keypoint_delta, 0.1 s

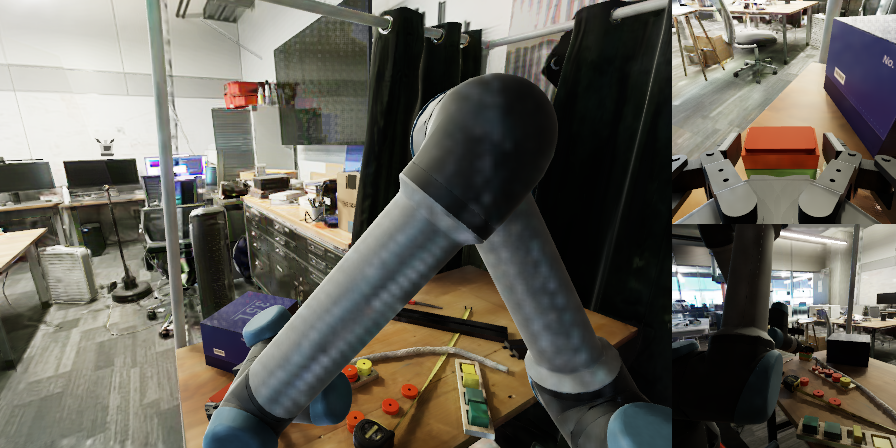R -232 496 559, -76 42 50, 56 2 83, 72. Camera 552, -1 25 97, 100 2 0

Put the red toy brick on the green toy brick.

R514490493498503496503502504
